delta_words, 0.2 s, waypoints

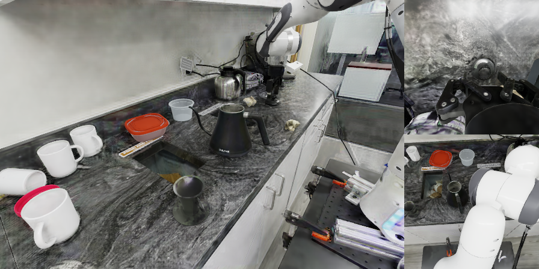R 368 363 1020, 1 100 0, -64 0 -77, 87. Camera 401, -2 50 87, 100 4 0

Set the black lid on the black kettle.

R up 1 near 2 tipaway 0 open 1
